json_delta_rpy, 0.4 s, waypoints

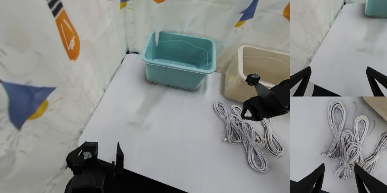R 390 -349 132, 2 -2 -100, 23 -97 2, 52. L 289 162 120, 85 7 -53, 1 -99 -12, 99. Base. Camera 218 24 557, 50 0 -86, 0 -100 0

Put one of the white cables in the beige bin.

{"right": {"position": {"x": -71.9, "y": -52.9, "z": -39.1}, "rotation": {"roll": 1.1, "pitch": 0.5, "yaw": -15.2}, "grip": 0.53}, "left": {"position": {"x": 0.0, "y": 0.0, "z": -0.1}, "rotation": {"roll": 0.0, "pitch": -0.1, "yaw": 0.0}}, "base": {"forward": 0.0, "left": 0.0, "turn_left": -0.1}}
